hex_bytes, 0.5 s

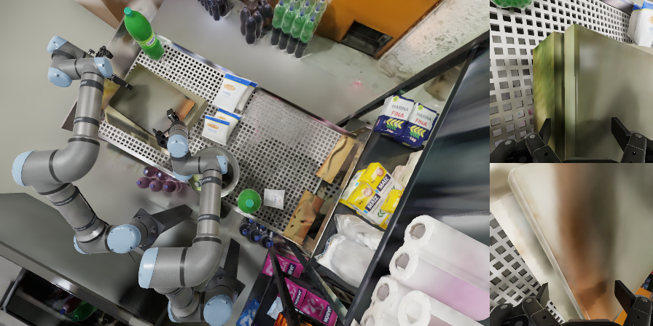R -318 1189 305, -21 81 55, -44 -58 69, 88. L -567 1193 471, 56 80 -22, 65 -59 -47, 82. Camera 1333, -1 100 8, 100 1 0

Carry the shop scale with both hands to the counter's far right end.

7EB86178C80080080000081B858784800800800118
